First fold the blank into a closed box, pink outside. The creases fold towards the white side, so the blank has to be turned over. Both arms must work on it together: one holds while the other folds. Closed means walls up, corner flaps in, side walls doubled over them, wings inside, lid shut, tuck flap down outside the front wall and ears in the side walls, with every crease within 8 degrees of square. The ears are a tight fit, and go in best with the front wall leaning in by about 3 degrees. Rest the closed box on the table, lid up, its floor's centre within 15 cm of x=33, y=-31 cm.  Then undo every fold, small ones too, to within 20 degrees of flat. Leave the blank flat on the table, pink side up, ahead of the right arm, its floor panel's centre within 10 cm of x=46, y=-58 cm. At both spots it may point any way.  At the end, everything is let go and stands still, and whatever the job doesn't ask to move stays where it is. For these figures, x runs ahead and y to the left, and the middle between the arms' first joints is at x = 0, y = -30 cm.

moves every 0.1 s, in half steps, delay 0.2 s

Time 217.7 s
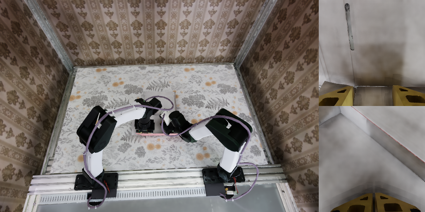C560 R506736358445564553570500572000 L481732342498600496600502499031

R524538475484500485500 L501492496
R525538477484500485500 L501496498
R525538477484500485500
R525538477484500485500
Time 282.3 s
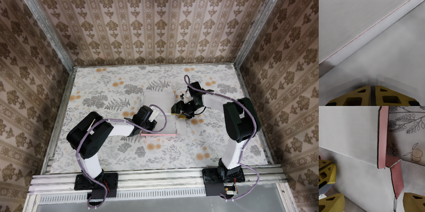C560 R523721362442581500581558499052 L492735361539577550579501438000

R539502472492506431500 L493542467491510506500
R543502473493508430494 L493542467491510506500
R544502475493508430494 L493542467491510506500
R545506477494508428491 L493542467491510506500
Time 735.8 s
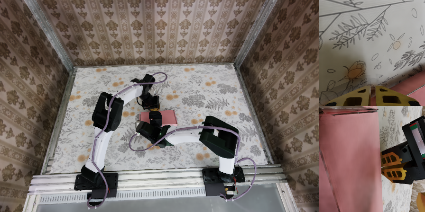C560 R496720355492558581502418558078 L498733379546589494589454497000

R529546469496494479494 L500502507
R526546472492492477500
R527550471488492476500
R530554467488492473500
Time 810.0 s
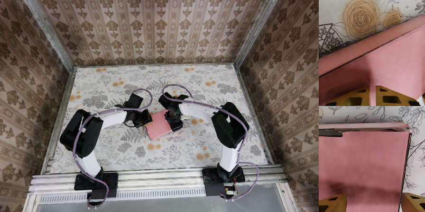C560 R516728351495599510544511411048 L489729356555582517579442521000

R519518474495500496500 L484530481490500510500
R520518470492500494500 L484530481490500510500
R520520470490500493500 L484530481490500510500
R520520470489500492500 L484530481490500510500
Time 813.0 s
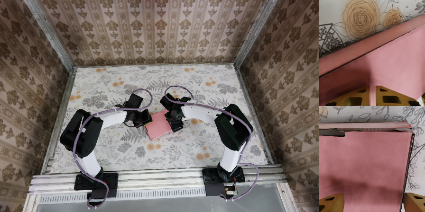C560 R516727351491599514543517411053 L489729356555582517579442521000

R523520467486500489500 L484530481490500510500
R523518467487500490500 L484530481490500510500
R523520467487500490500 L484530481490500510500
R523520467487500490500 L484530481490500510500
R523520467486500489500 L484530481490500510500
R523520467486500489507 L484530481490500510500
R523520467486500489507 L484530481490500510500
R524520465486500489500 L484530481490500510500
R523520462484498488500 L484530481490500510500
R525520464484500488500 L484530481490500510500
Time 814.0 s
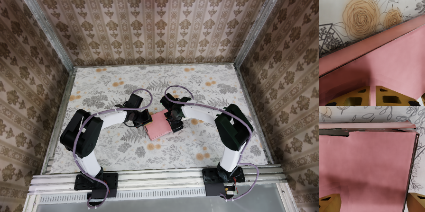C560 R516727352491598516543518411059 L489729356555582517579442521000

R525520464484500488500 L484530481490500510500
R525520464484500488500 L484530481490500510500
R525520464484498488500 L484530481490500510500
R525520464484500488500 L484530481490500510500
R523520462484500488500 L484530481490500510500
R525520464484500488500 L484530481490500510500
R525520464484498488507 L484530481490500510500
R523520462484498488507 L484530481490500510500
R525522461484500488500 L484530481490500510500
R527522458481500488500 L484530481490500510500
R527522458481498488500 L484530481490500510500
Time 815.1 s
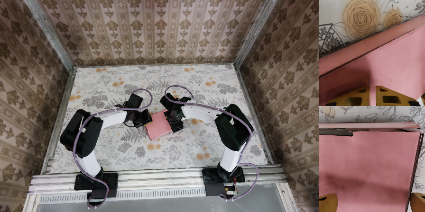C560 R516727353490598517543519412065 L489729356555582517579442521000

R527522458481498488500 L484530481490500510500
R525522461484498488500 L484530481490500510500
R525522464484500488500 L484530481490500510500
R523520467486500489500 L484530481490500510500
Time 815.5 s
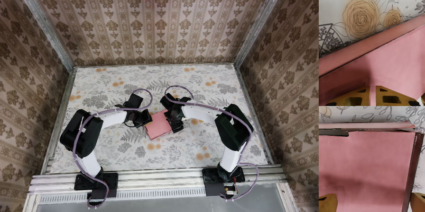C560 R516727351491598515543517411066 L489729356555582517579442521000

R519518472487500490500 L484530481490500510500
R512510481492500494500 L484530481490500510500
R510508483492500494500 L484530481490500510500
R510508483492500494500 L484530481490500510500
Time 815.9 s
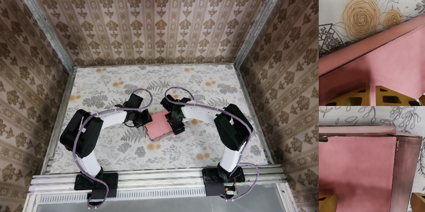C560 R518729349493599512543514411066 L489729356555582517579442521000

R512506484492500494500 L484530481490500510500
R511506486494500495500 L484530481490500510500
R511506486494500495500 L484530481490500510500
R511506486494500495500 L484530481490500510500
R511506486494500495500 L484530481490500510500
R511506486494500495500 L484530481490500510500
R511506486494500495500 L484530481490500510500
R511506486494500495500 L484530481490500510500
R511506486494500495500 L484530481490500510500
R511506486494500495500 L484530481490500510500
R511506486494500495500 L486516485490500510500
R511506486494500495500 L490502487490500510500
R511506486494500495500 L490488490490500510500
R511506486494500495500 L495474494491500508500
R511506486494500495500 L484468468498500509500
R511506486492500494500 L477462445508502506500
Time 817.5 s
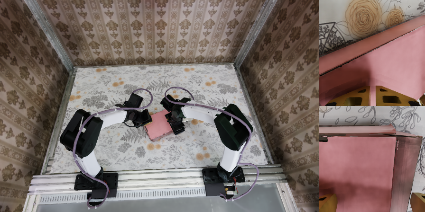C560 R518729349493599512543513411066 L488728356553584515581445523000

R511506486494500495500 L477462445509502504500
R511506486494500495500 L473456437515502504500
R511506486494500495500 L470458440518500503500
R511506486492500494500 L472468444515500504500
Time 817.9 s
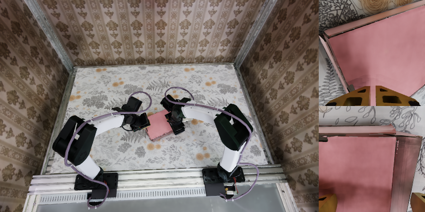C560 R518729349493599512543513411066 L486725348551584517582447520000

R511506486494500495500 L485472471534536511500
R511506486494500495500 L494478495550572520500
R511506486494500495500 L496488499564602531500
R511506486494500495500 L497488498573620535500
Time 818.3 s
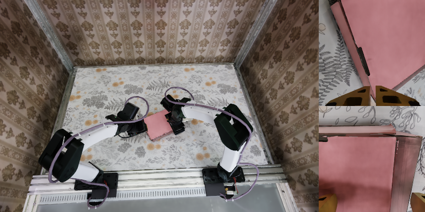C560 R518729349493599512543513411066 L482723342549584522586449504000

R511506486494500495500 L497486498579628538500
R511506486494500495500 L498486496581632539500
R511506486494500495500 L499486494581634539500
R511506486494500495500 L499486494581636539500
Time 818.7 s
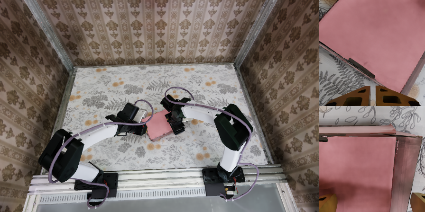C560 R518729349493599512543513411066 L482723342548585522580467450000

R511506486494500495500 L499486494583638540500
R511506486494500495500 L499486494583638540500
R511506486494500495500 L500486493581638539500
R511506486494500495500 L500486493581638539500
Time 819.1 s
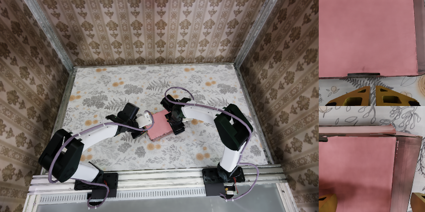C560 R518729349493599512543513411066 L482723343547585523528511405000

R511506486494500495500 L517488480569610535500
R511506486494500495500 L534490468557580531500
R511506486494500495500 L546490459548558526500
R511506486494500495500 L547484468546542522500
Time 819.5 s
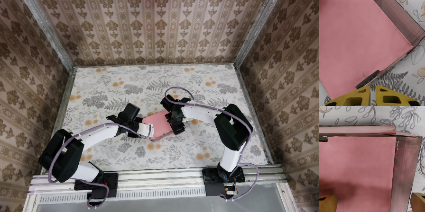C560 R518729349493599512543513411066 L484724340545586523469539413000

R511506486494500495500 L545480477546530519500
R511506486494500495500 L542480481544524518500
R511506486494500495500 L528480493533516513500
R511506486494500495500 L522488507526508509500
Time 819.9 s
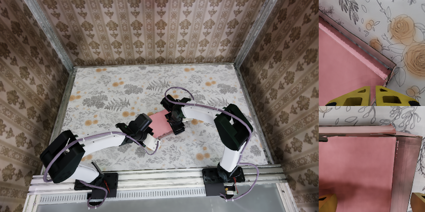C560 R518729349493599512543513411066 L493725332540587530446548431000

R511506486494500495500 L524494515518502506500
R511506486494500495500 L530498513515502504500
R511506486494500495500 L534496511512502501500
R511506486494500495500 L536484515510500497500
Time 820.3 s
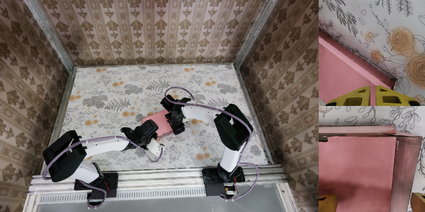C560 R518729349493599512543513411066 L495726331537586535441550437000

R511506486494500495500 L537478518509500494500
R511506486494500495500 L538476516509498494500
R511506486494500495500 L536480515509498494500
R511506486494500495500 L536482512506498495500
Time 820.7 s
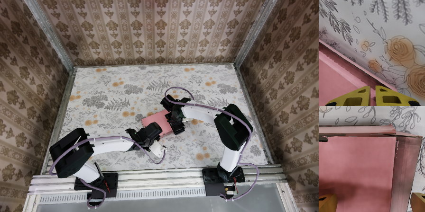C560 R518729349493599512543513411066 L497728331534587536439550439000

R511506486494500495500 L529480515506498495500
R511506486494500495500 L525476514506498492500
R511506486494500495500 L520474513506498492500
R511506486494500495500 L520476510505498494500
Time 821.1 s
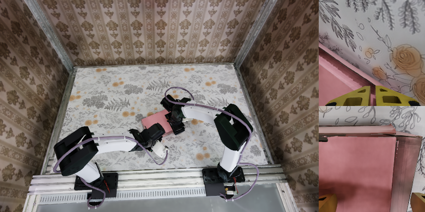C560 R518729349493599512543513411066 L499729331534586537438550439000

R511506486494500495500 L518476509503500492500
R511506486494500495500 L518478509503500492500
R511506486494500495500 L516480509502500494500
R511506486494500495500 L512484507
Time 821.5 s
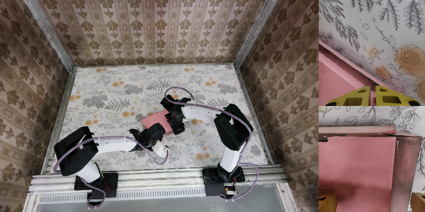C560 R518729349493599512543513411066 L501728332534586539439552440000

R511506486494500495500 L508490503
R511508486494500495500
R511506486494500495500
R511506486494500495500
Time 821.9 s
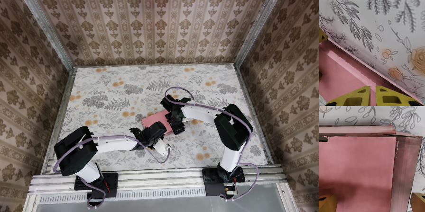C560 R518729349493599512543513411066 L502726333536584540440554440000

R511506486494500495500 L497502498
R512506487494500495500
R511506486494500495500
R511506486494500495500
R511506486494500495500
R511506486494500495500
R511506486494500495500
R511506486494500495500
R511506486494500495500
R511506486494500495500
R511506486494500495500
R511506486494500495500
R511506486494500495500
R511506486494500495500
R511506486494500495500
R511506486494500495500 L497510498
R511506486494500495500 L497520500
R511506486494500495500 L497528500
R511506486494500495500 L499536502
R511506486494500495500 L503536500
R511506486494500495500 L504536501
R511506486494500495500 L507534500
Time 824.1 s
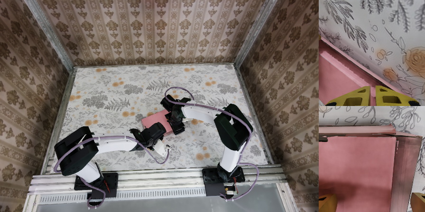C560 R518729349493599512543513411066 L501728333535585539440553440000

R511506486494500495500 L508532503
R511506486494500495500 L506526502
R511506486494500495500 L504528501
R512506487494500495500 L503530500
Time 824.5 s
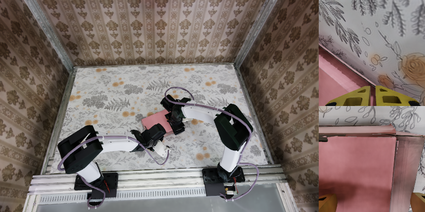C560 R518729349493599512543513411066 L502731333536585539440553440000

R511506486494500495500 L503530500
R511506486494500495500 L500526500
R511506486494500495500 L502520501
R511506486494500495500 L502516501
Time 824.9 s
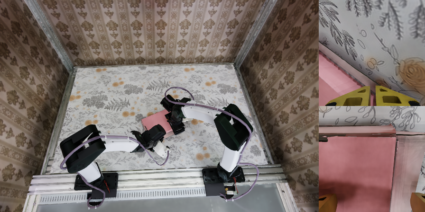C560 R518729349493599512543513411066 L502733333536585540440553440000

R511506486494500495500 L502516501
R511506486494500495500 L502518501
R511506486494500495500 L500514500
R511506486494500495500 L500508500
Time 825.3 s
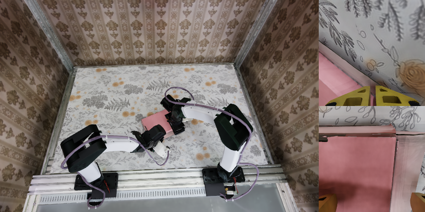C560 R518729349493599512543513411066 L502734333536584540440554440000

R511506486494500495500
R511506486494500495500
R511506486494500495500
R511506486494500495500
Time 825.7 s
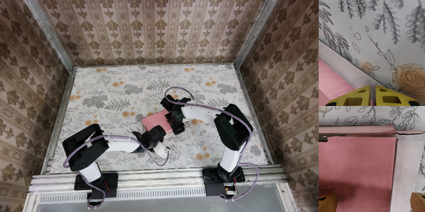C560 R518729349493599512543513411066 L502735333536584540440554440000

R511506486494500495500
R511506486494500495500 L500506500
R511506486494500495500 L500508500
R511506486494500495500 L500512500
R511506486494500495500 L497516498
R511506486494500495500 L495516496
R511506486494500495500 L492516497
